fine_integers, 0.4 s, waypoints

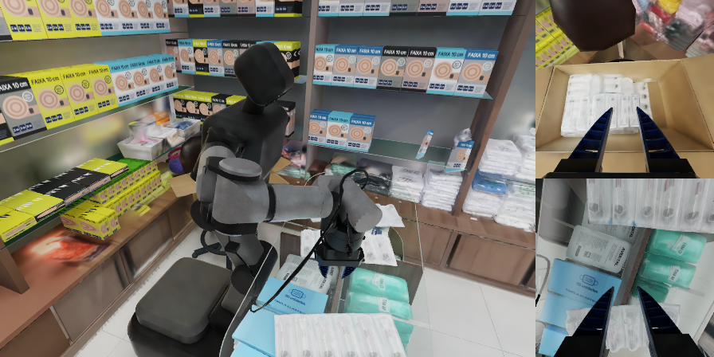R 352 -244 69, -6 20 -98, 95 30 0, 42. L -370 621 -77, -46 44 -77, 70 71 -1, 43. Camera 378 -844 693, -31 82 -48, 94 35 0
35246,-24381,6927,-17484,-23968,-1909,4207,-36956,62137,-7706,-9408,-22888,-3295,4261

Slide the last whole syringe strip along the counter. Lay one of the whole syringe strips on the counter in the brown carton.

36212,-39422,6734,-17418,-24007,-1793,4342,-29140,66652,-3359,-10583,-22464,-3853,4316
